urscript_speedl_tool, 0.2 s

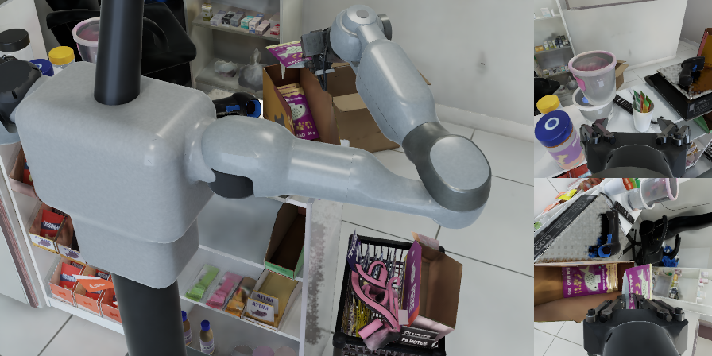R 85 761 1317, -25 62 74, -22 -78 59, 16. L -526 854 1390, 61 57 56, 66 2 -75, 89. Camera 1094, 0 64 77, 100 0 0

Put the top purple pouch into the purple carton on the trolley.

speedl(in_tool([-0.157, -0.063, -0.069, -0.18, -0.19, -0.19]), a=5) # right
rq_move(252) # right
speedl(in_tool([0.000, 0.000, 0.000, 0.00, 0.00, 0.00]), a=5) # left
rq_move(0) # left
